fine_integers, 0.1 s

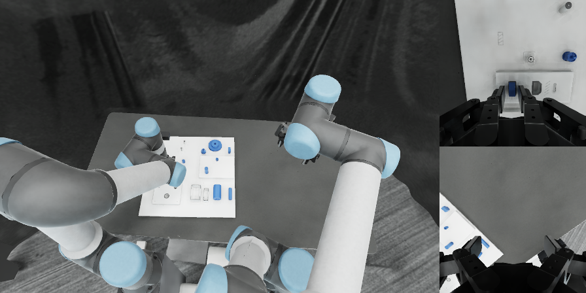R 332 -250 311, 1 1 -100, -66 -75 -1, 85. L 403 232 42, -1 0 -100, 2 -100 0, 20. Camera -114 -31 1032, 54 2 -84, 4 -100 0
33222,-24959,31062,-29276,11036,-126,8499,40306,23176,4161,-31389,-310,85,2037

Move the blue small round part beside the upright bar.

33218,-24957,31055,-29276,11036,-123,8500,40665,22775,6370,-31404,-309,86,2032
